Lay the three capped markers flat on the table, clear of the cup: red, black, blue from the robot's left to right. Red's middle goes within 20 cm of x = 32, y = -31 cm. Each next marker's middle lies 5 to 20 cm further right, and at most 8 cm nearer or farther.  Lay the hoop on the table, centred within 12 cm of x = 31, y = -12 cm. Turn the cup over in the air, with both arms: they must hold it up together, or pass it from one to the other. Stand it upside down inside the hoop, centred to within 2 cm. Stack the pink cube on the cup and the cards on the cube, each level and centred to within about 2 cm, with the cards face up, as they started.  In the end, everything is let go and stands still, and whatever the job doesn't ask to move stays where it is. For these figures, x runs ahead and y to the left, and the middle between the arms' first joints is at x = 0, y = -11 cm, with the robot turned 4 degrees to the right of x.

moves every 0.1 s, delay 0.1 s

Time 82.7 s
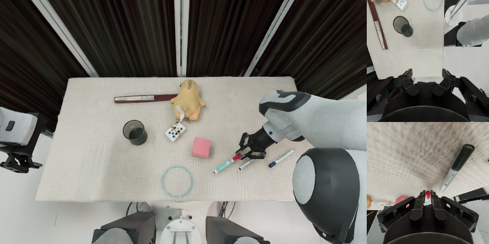C569 R561711291441571461553497415015e564570251 L398644283501600495494495400085e433554174

R499506510503503502490
R498504510503503503490
R498502510503503503523
R497502510503502503523
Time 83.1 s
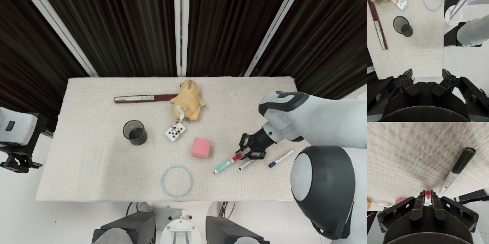C569 R561711292441571462552498415015e565571252 L398644283501600495494495400085e433554174

R498502508502502502523
R499502505501501501514
R499502503500501501505
hold
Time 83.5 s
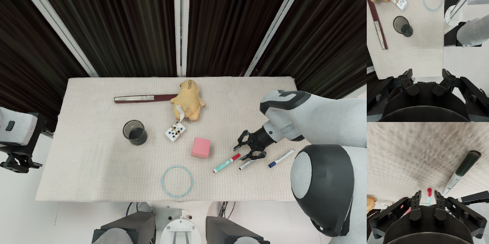C569 R561712294439571464551500414038e565571253 L398644283501600495494495400085e433554174

hold
hold
hold
R499498499
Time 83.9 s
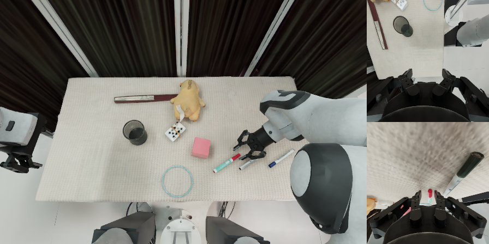C569 R561712294439570464551500414038e565571253 L398644283501600495494495400085e433554174

R500498499
R500498499
R500498499
R500498499
R500498499
R500498499
R500498499
R500498499
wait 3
R502490500 L511506504500500501460
R503482501 L521511508501499503460
R504473502500501499500 L533517513501499505460
R506468502500502498500 L542521516501498506464
